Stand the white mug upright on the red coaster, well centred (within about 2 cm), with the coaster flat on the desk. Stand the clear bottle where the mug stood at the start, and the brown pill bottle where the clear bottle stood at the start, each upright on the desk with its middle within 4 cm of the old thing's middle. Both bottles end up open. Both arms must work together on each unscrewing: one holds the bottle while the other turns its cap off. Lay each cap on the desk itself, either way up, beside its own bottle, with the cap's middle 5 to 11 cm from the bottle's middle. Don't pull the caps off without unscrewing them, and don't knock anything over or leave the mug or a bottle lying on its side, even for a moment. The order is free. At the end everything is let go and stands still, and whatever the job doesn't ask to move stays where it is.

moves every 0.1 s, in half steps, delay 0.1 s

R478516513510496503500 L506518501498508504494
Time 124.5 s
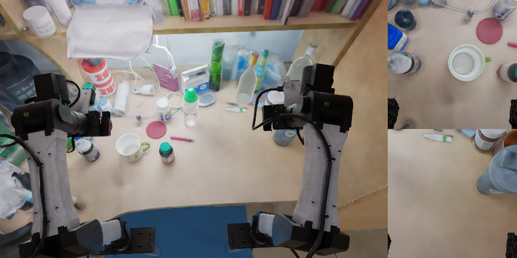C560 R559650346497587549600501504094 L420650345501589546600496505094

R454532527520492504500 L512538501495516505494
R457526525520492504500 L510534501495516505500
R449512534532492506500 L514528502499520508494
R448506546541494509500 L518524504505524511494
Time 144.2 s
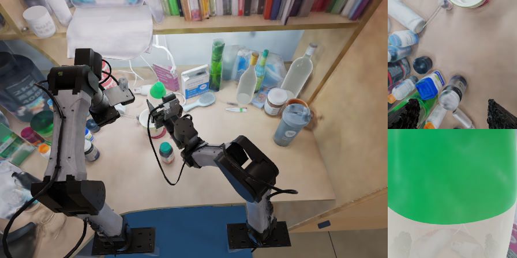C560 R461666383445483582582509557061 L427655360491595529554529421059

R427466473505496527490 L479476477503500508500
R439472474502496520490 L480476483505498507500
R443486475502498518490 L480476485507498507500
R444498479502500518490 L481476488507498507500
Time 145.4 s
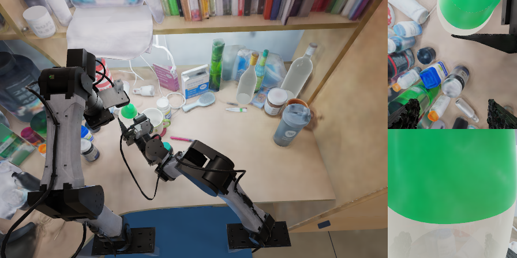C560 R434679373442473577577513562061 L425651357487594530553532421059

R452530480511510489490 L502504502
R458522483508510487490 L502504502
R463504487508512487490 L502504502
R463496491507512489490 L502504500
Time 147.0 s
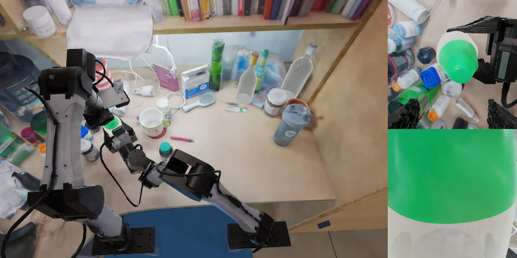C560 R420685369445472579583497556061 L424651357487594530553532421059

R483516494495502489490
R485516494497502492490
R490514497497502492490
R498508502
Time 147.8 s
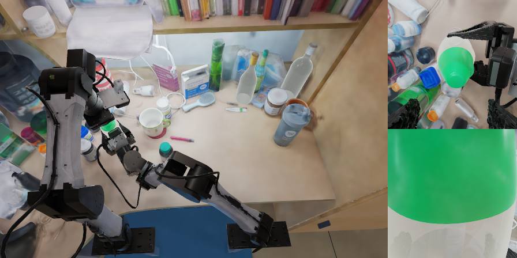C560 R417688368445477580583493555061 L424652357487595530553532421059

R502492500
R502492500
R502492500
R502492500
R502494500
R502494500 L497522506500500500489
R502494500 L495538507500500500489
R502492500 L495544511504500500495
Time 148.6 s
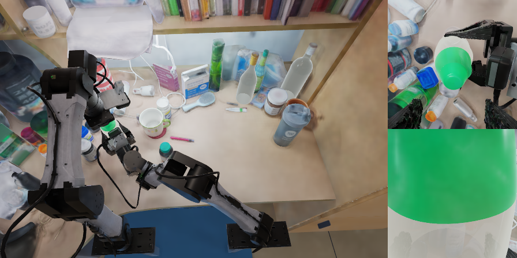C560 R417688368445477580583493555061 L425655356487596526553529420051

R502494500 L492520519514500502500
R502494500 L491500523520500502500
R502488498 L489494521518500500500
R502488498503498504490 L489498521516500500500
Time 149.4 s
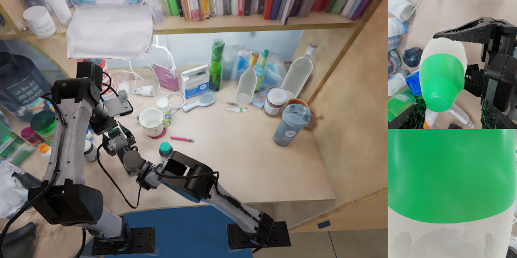C560 R417690369445480581583492555061 L424664357487596525553528420048

R502478496505498509490 L491506521510502501500
R502476496505498509490 L492504519508502501500
R503476494505498509490 L492502517508500501500
R503476494505498509490 L492504517506500501500
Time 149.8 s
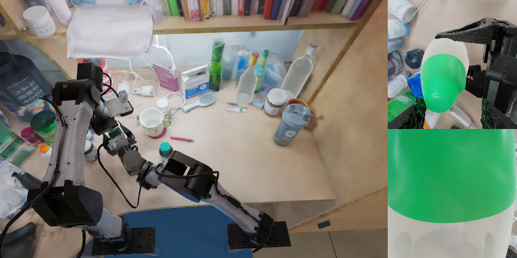C560 R418691369445480581583491554061 L424665357487595527553530420048

R503476494505498509490 L492502517506500501500
R501476494505498509490 L492502517506500501500
R501478494505498509490 L492504515
R500478496503498508490 L493504511
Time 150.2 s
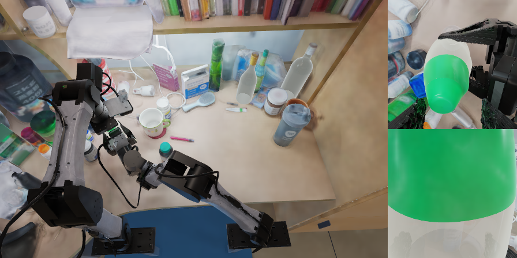C560 R418689369446477581584493554061 L423665358487595528553531421048

L500500504
R487532504492500483490 L504488502
R487534504490500483490 L502488502
R487534504490500483490 L502488502
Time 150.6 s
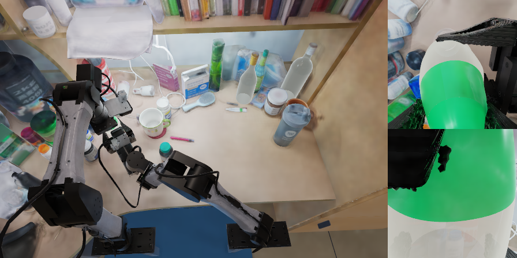C560 R419683368447469579584498555061 L422667359487595528553531421048

R487534504490500483490 L502488502
R487534506490500483490 L502488502
R487534506490500483490 L502488502
R489534505492500483490 L502490502
R489532505492500485490 L502492500
R492526503493500489490 L502496498
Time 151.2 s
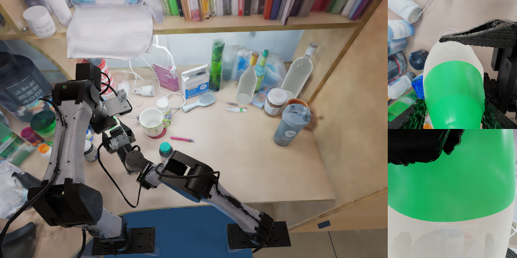C560 R419685368446472580584496555061 L422666360486595529553532421048

R496518501497500492490
R498510500
hold
hold
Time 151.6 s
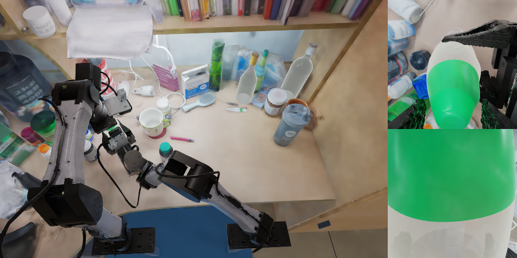C560 R418688368445476580583494555061 L422665360486595530553532422048

hold
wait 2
L500500498500500500468
L500500498500500500468
L500500498500500500483
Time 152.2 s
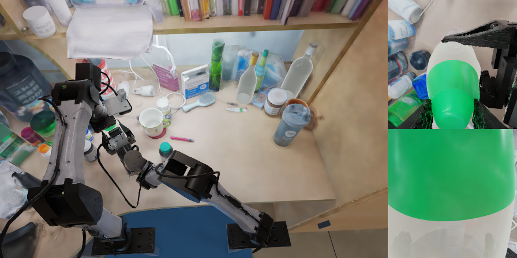C560 R418688368445476580583494555061 L422665360486595529553532422034

L500500498500500500484
L500500498500500500484
L500500498500500500484
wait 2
L500500498506456485490
L500498498514412469490
L502498498520372456490
R507504505 L508500503527344445490
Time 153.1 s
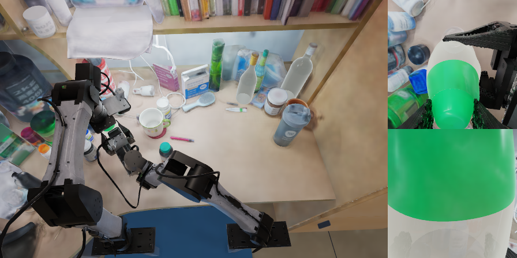C560 R416687367442476578581493558061 L421665359484595528564532430034

R511504509498508502490 L511498507532326437490
R511506509498510502490 L511498509534314434490
R511508509498510502490 L509498511537302430490
R511508511498510502490 L509498511537290428490
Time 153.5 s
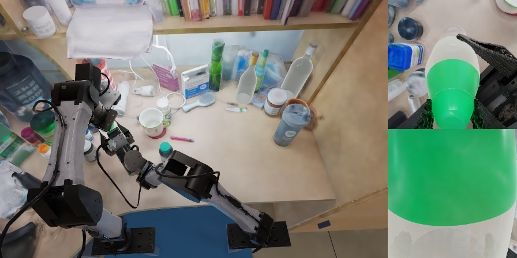C560 R416687367441476577581493559061 L420665358484595527595522478034

R511512511498510502490 L506496513540278424490
R510514513498510502490 L506496513542270423490
R510514513498508502490 L504492513539288430490
R507514511498506502490 L503492512532312439490
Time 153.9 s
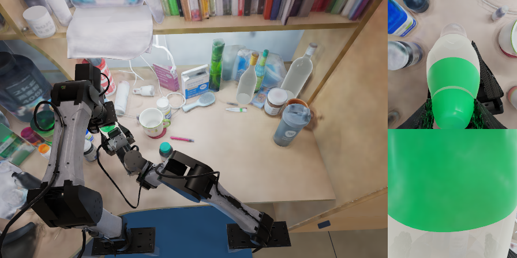C560 R417687368443476579582493557061 L420665356487595528591500542034

R501514506 L501488508526344451490
R499514506 L500482504521374462490
R497514506 L496480501515406474490
R498514504 L494478499510428481490
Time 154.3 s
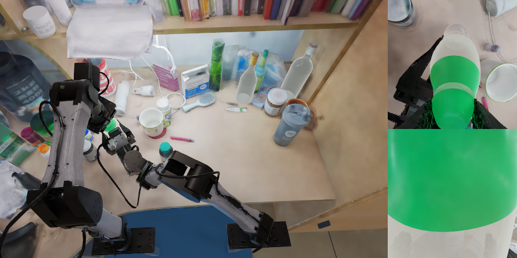C560 R418687368445476580583493555061 L421664355488595529540478589033

R498516504 L494480499508446487490
R498518504 L492490497503462492490
R496520503 L492500497498476498490
R496512503 L493506495496486500490
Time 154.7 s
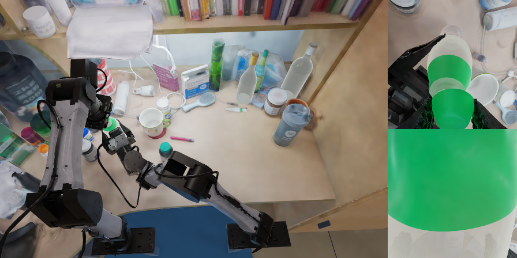C560 R418688368446475580584494555061 L422661355488594532516470594033

R496506501 L492506497496490501490
R496502500 L492506497496492501490
R496504500 L494506497496494503490
R496504500 L494504499498494504490
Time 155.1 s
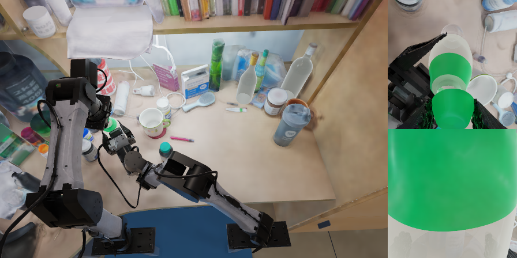C560 R418689369446475580584495555061 L422661355488594531513470595033

R498504500 L494504499
R498504500 L496504501
R498504500 L500504502
R496504500 L500506502
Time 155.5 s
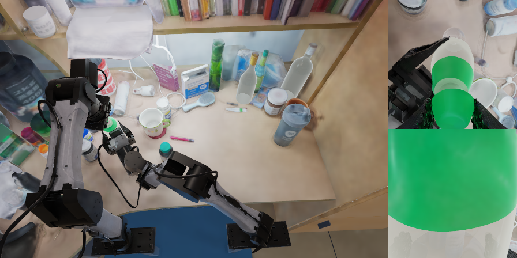C560 R418689369446475580584495555061 L421661354486594531511471595033

R496504500 L502504502
L502504502
hold
hold
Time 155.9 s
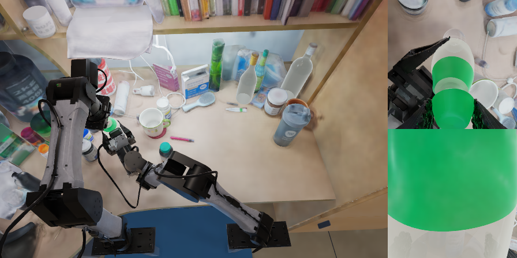C560 R417689369446476580583494555061 L420661355486594530511471595033

hold
hold
R503506506503504506490 L505478493498504500490
R506514515506508515490 L508454483
R524510517504512521490 L495462495492516501490
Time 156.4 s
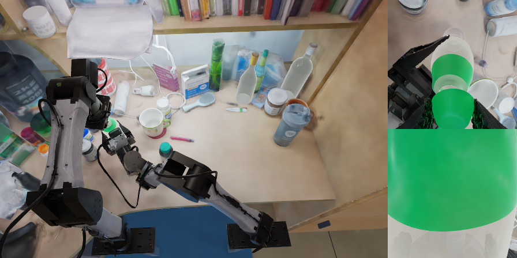C560 R417690369445475580583495555061 L421660355486594530511471595034

R546500516503516527490 L479488504483526504490
R563478512499518526490 L472538517473532503490
R571466509499520526490 L471570525470534500490
R576472507496522520490 L472578529474534497490
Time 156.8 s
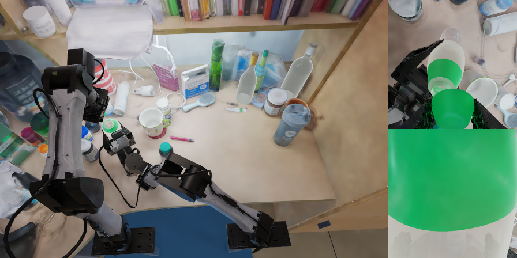C560 R418692369449472581585500553061 L418658358486596526521477595034

R564464508496520518490 L483550520484528496490
R567448496496524514490 L489554523487526494490
R573440483495528509490 L491564527489528493490
R580432470493534509490 L490582535485530490490
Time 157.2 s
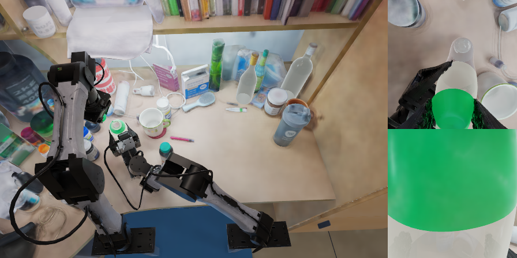C560 R424694369455474585588503547061 L416667362488598516532489594034

R566432474495528509490 L491570527489524491490
R553442462495520505490 L491574527489526491490
R550460458494512497490 L493576525491528489490
R552474454493510491490 L491590527489530489490
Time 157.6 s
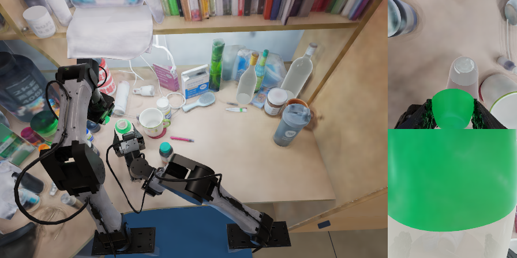C560 R431689366464477590592505539061 L414678366492599510543494590034

R542474467495508493490 L491576521491524489490
R527472477489502493490 L494578519493524489490
R518472488483498490490 L496578520494526487490
R513476490477494487490 L494592519492530487490
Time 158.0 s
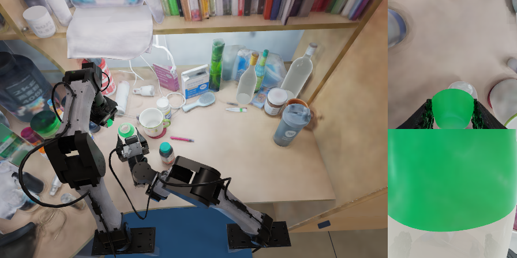C560 R435688361463482591592502538061 L413689370495600505553498585034

R511480491481494492490 L494578515494524487490
R503492492477492487490 L503580506495526489490
R495504491474490483490 L510580499497526492490
R491506491472488480490 L516588498497528494490
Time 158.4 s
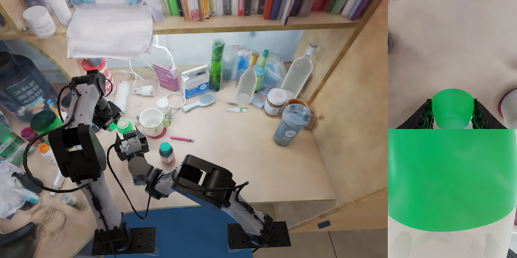C560 R435685361460492591591502541061 L413701372498600501562501578034

R495496493478492485490 L514574500497524494490
R499502494485494492490 L510568503500518496490
R500506496490496497490 L512560503502514496490
R502506496494498499490 L512558499500512496490
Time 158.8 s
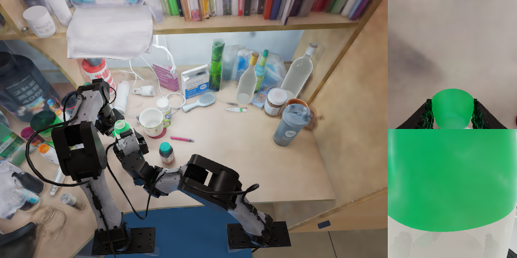C560 R433689360455507589589498545061 L413711371498600499568502573034

R502506498 L512552501500510496490
R504506499496500501490 L510546501500510496490
R506506501 L508536497500508496490
R506510501 L509534495499506496490
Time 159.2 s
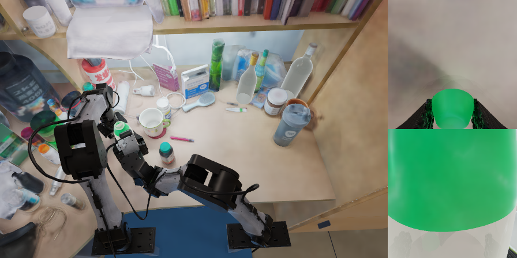C560 R432691359453509588588499547061 L414716372498600500570501571034

R506514499 L507532495499506496490
R506520499 L507534495497506496490
R508524501 L509538491497506496490
R508526501 L509538491497506496490
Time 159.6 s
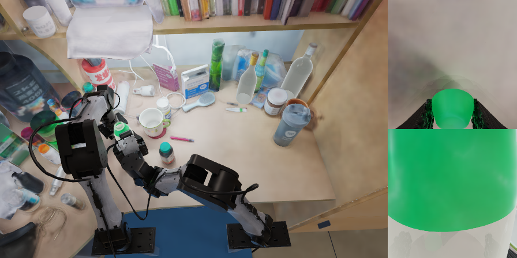C560 R432692359453510587588499548061 L414719372498600501570501571034

R508518501 L507534489497506496490
R508508501 L507526491497506496490
R510506501 L507522491497506496490
R510506499 L507520491497504496490
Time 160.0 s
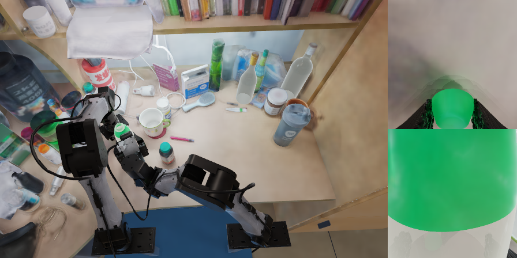C560 R432694359453511587588499548061 L414721372498600501571501571034

R510506499 L507520489497504496490
R510506499 L507518489497504496490
R510506501 L507516489497504496490
R510506499 L507510495
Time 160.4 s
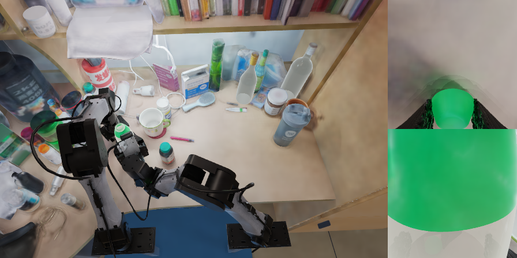C560 R432694359452509587588500548061 L414722371498600500571501570034

R508506501 L504504499
R506506501
R506506501
R504506500
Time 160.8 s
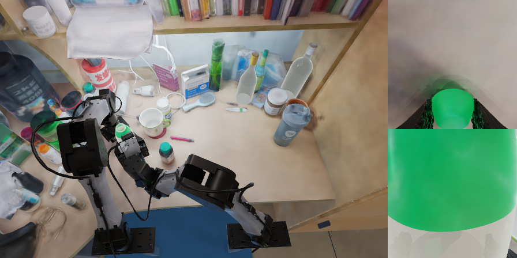C560 R432694359452509587588501548061 L414723371499600500572501569034

R504506500
R504506502
R504506500
R502506500
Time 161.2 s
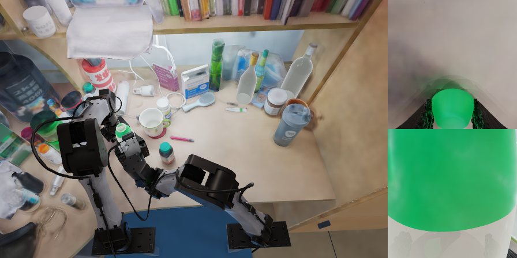C560 R433694359453508588588501547061 L415723371500600500572501569034

R502506500
R502506500
R500506500
R500506500
R502506500
R502506500
R500506500
R500506500
R500506500500502498525 L500500500500500500515
R500506500500502498525 L500498500500500500515
R500504500500500498519 L500498500500500500512
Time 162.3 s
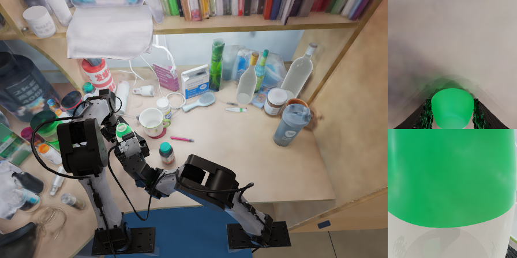C560 R433695359454509588589501546075 L415723371500600500572501569041

hold
R498492500
R496492498
R496492498
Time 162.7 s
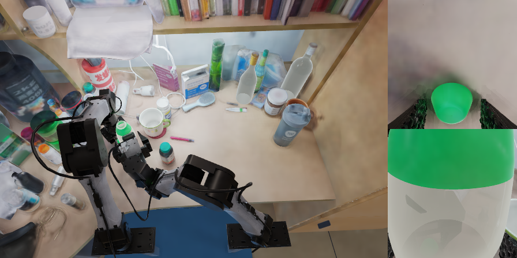C560 R433696359455510589589500546084 L415723371500600500572501569047

R496492498
R506484481496498500500 L500476500
R515474464492498497500 L500452500
R522462450492498497500 L501424510498508500500
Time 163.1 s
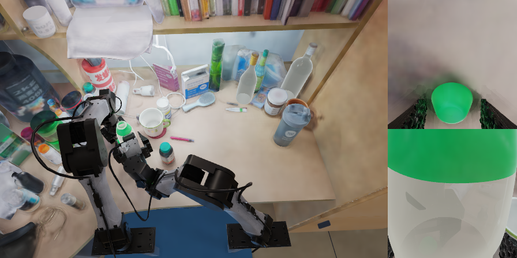C560 R434698359455512588589498546084 L415723371500600499572501569047

R521438442493498505500 L501400526502518498500
R521430446495500509500 L504392535502524498500
R536442456497494510500 L519404525500532500500
R549454464501490508500 L534418516496538501500
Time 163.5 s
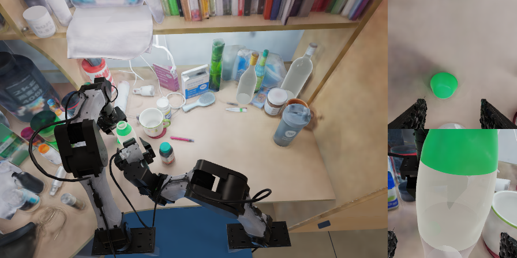C560 R438693350452516586587496549084 L414710377499600503576499565047

R550462470505486509500 L539438507494538501500
R549456480510478515500 L548442506496538503506
R552444486515472522500 L552442502497538506506
R549436494517472524500 L552444502499536508500
